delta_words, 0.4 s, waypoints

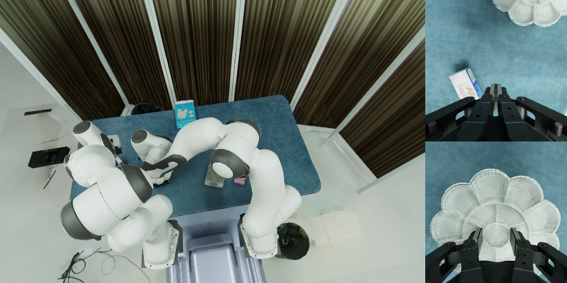R -313 1113 476, 0 100 0, 50 0 -87, 38. L -513 1041 473, 0 100 -1, 38 -1 -92, 1. Camera 1233, -1 87 50, 100 1 0

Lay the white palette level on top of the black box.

R left 1 up 1 near 3 tipaway 0 open 21 L open 40
